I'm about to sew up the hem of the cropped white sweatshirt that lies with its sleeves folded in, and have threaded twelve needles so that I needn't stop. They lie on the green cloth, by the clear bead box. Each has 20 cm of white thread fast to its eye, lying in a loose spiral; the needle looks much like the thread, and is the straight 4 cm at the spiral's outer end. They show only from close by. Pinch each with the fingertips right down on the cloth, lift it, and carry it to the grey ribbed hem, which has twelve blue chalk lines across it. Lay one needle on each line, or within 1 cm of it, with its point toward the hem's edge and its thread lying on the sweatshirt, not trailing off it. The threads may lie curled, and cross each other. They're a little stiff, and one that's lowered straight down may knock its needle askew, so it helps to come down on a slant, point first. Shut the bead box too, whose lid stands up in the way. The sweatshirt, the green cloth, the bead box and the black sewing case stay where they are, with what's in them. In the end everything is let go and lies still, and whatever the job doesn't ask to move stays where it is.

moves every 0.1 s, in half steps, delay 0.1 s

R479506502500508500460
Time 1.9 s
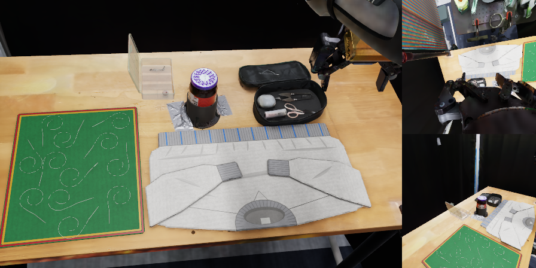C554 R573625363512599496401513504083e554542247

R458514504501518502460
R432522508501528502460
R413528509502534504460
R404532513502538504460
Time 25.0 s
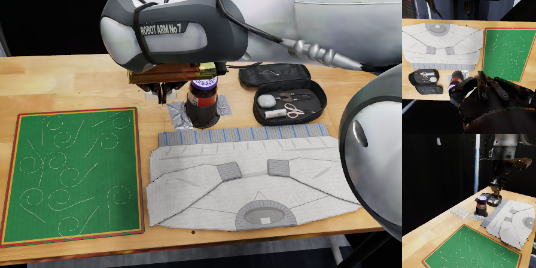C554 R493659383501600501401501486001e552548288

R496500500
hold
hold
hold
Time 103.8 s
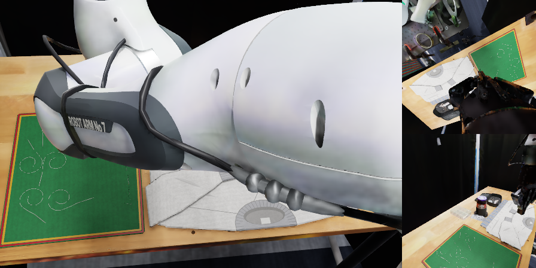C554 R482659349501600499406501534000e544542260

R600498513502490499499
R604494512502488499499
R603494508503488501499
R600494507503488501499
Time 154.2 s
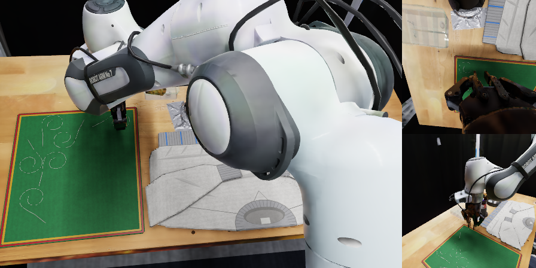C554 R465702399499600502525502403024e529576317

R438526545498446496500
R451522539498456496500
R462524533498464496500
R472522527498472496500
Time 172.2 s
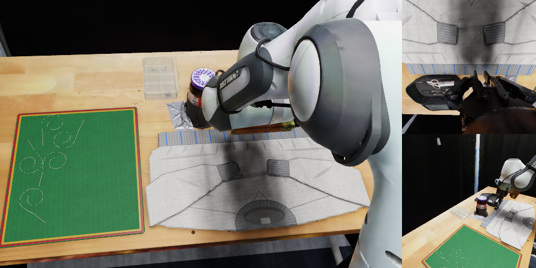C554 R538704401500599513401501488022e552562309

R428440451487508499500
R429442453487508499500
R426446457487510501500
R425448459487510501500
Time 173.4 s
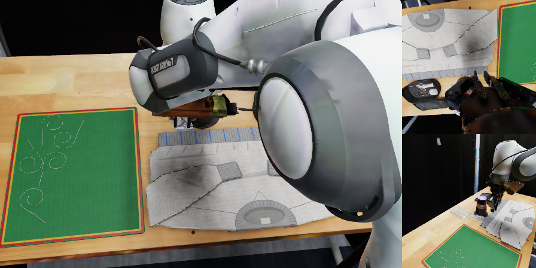C554 R503687389501600503400501500022e542555298

R400542534494512500500
R400544536496512500500
R403544537495512498500
R404542539495510498500
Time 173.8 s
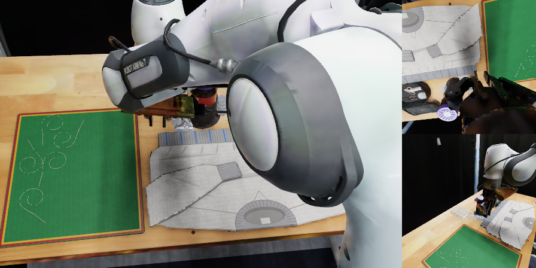C554 R489691391500600502400500505022e537560303

R404542541497510497500
R404542541497510497500
R406544538497512497500
R406546538497512497500
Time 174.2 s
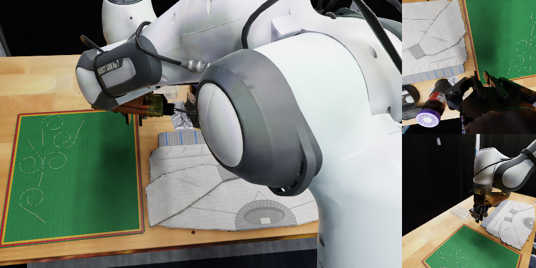C554 R475694394499600501400499510022e531566308

R406548540498510494500
R408548540498510494500
R406550540498510494500
R406552540498510494500
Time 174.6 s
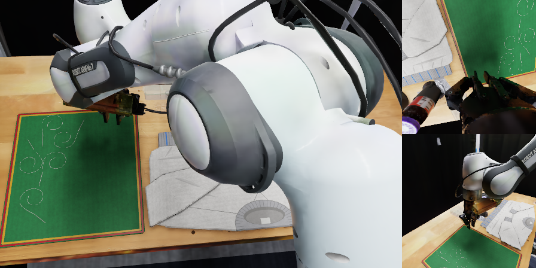C554 R462698397499600500401499515022e524574313

R411550541500510494500
R420548537500510494500
R434546533500508494500
R447546528500506494500
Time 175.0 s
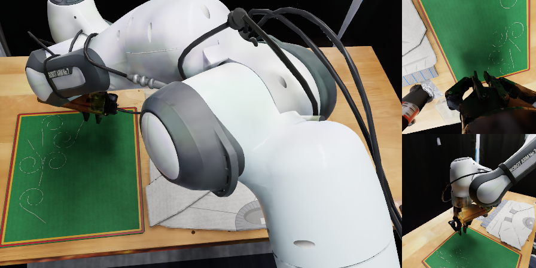C554 R449702401499600500402499519022e518584316

R458546524500504496500
R467544520500504496500
R474540517500504494500
R477536514500504494500
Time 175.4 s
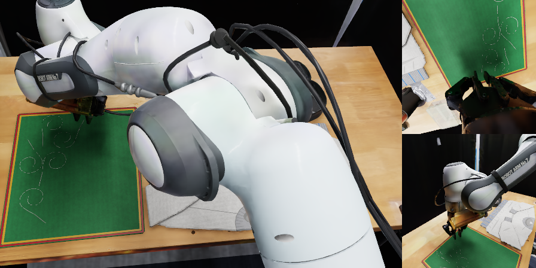C554 R444705403498600500402498521022e514590318

R480534510500502494500
R484536509
R485538506
R489536505
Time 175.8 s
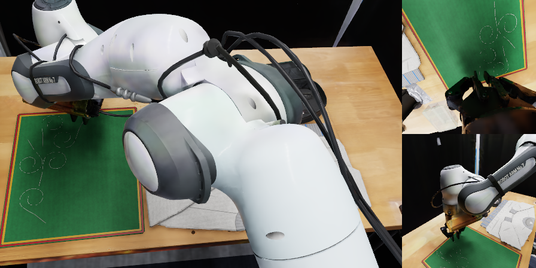C554 R441708404498600500403499522022e513594319

R491532506
R493526505
R495522504
R497520503
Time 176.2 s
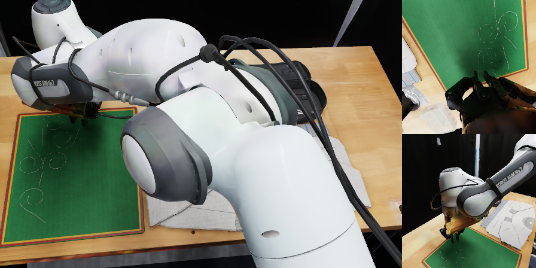C554 R441710404498600500403498522022e512596319

R496520502500500494500
R494518502
R494512502
R497506503
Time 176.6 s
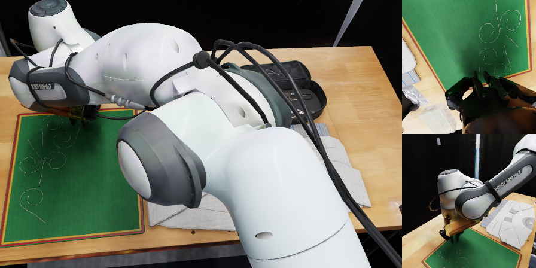C554 R440712404501600499403501522022e510598319

hold
R503498503
R504496500
R503498497
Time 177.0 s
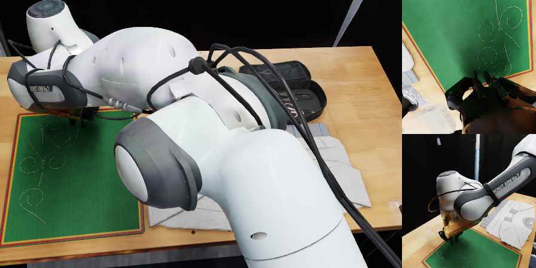C554 R440712405501600500403501523022e510600319

R503498497
R503498497
R503498497
R503498497
R502498495
R503498497
R503498497
R502498495
R500498496
R500498496
R498496496
R498496496
R498496496
hold
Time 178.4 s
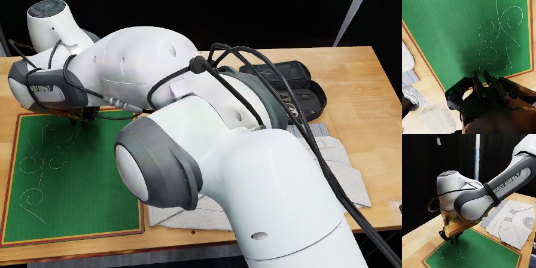C554 R440712404502600500403502523022e510600319

hold
hold
hold
hold
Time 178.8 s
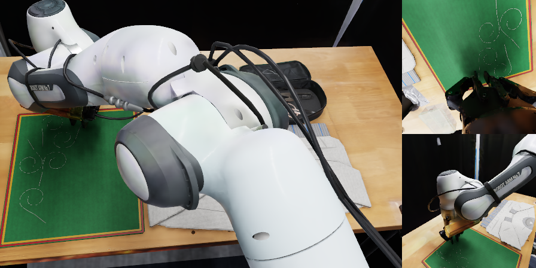C554 R440712404501600499403502523022e510599319

R496508502
R494514500
R494520500
R494526500501498502500
R493530505
R492532507
R491528510
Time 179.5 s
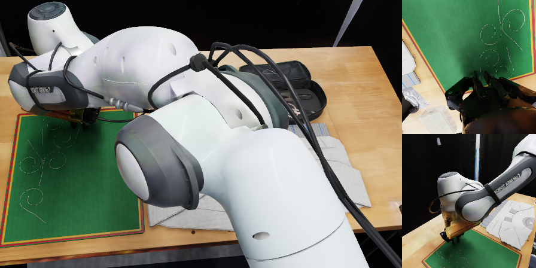C554 R441713403502600498403502522022e510599319

R491526510
R491526510503498503478
R491526510503498503478
R493526509503498501481
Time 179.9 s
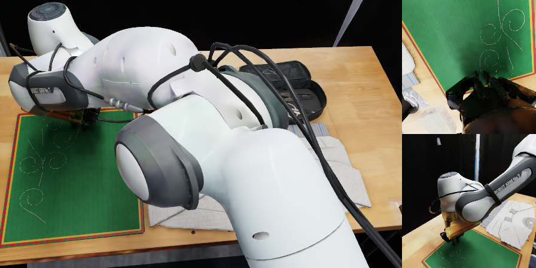C554 R440713403501600499403502522014e510599319

R497526508503498501490
R499526507
R499524507
R499524507
R499524507
R499524507
R499524507
R499524507
R498506505
R500490504
R500454504
R500418504502496499499
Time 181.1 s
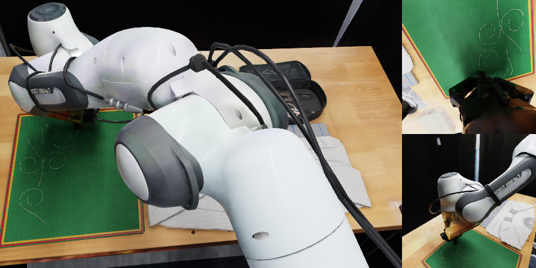C554 R440713403501600499402501522000e510599319

R507374501
R517342493499494498499
R538328476497494499500
R556330462497492497500
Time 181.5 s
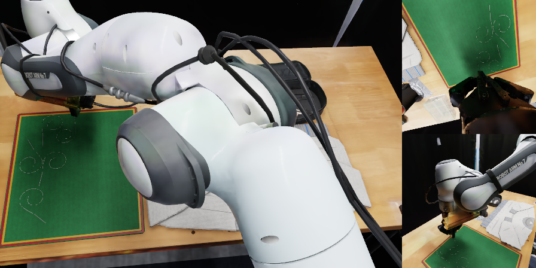C554 R439700405500600502402500520000e512592317

R574344448495492498500
R583354438495494498499
R581372435495494498500
R577384434494494500500
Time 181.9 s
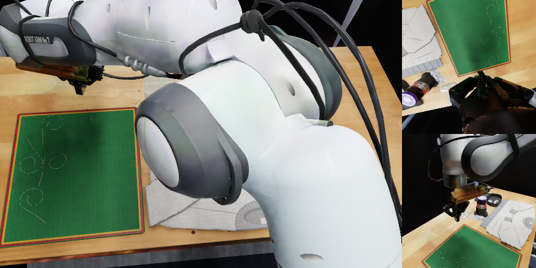C554 R448678403501600502401501517000e518577311

R566402439494496500500
R555414445494496500499
R542432455
R532444461
